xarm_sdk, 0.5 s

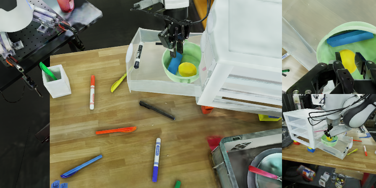R 607 267 138, 36 -21 -91, 10 98 -18, 25. Camera 860 -186 777, -32 35 -88, 73 68 1
arm.set_servo_cartesian([607.3, 267.0, 137.7, -168.6, 21.6, 178.6])
arm.set_gripper_position(259)

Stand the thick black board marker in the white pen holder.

arm.set_servo_cartesian([553.2, 248.9, 141.8, -165.8, 13.4, 155.3])
arm.set_gripper_position(255)
